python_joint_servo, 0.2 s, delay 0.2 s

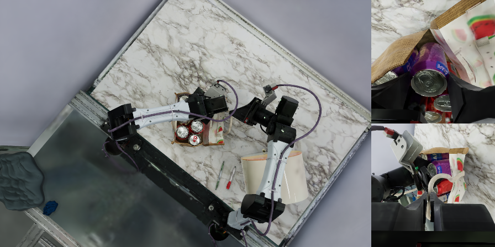R joints 20 116 106 -51 -55 17, 364 -20 209, -3 86 -50, 28 -47 -83, 8. L joints -38 105 85 -58 -13 -38, 298 92 104, 30 4 -95, 2 -100 -4, 66. Camera 155 47 1204, 6 5 -100, 62 -78 0
right.servo_j([0.341, 2.030, 1.843, -0.883, -0.963, 0.298])
right.gripper.move(0.008)
left.servo_j([-0.666, 1.831, 1.485, -1.007, -0.221, -0.669])
left.gripper.move(0.066)

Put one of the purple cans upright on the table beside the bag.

right.gripper.move(0.000)
left.servo_j([-0.668, 1.838, 1.739, -1.323, -0.218, -0.662])
left.gripper.move(0.050)
